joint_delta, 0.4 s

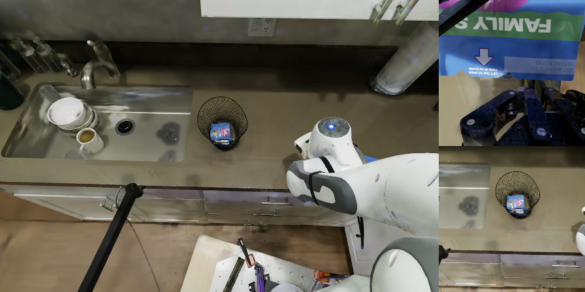R joints 51 -3 -49 -154 -26 149 -64, 406 -1 14, 1 -20 -98, -100 -2 -1, 10. Camera 41 236 813, 45 14 -88, 29 -96 0

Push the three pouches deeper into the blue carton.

R503520517521451460568501
